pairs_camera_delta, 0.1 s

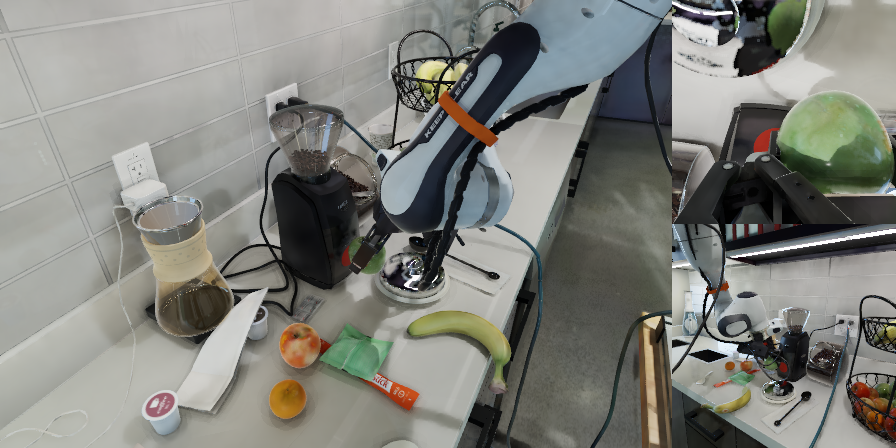R 50 64 814, -37 64 67, -46 50 -73, 68. Camera 585, -5 -85 -53

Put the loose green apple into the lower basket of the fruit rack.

position x=+52 y=-34 z=-25 rotation rx=-0.7 ry=-0.9 rz=-0.2 grip=-40
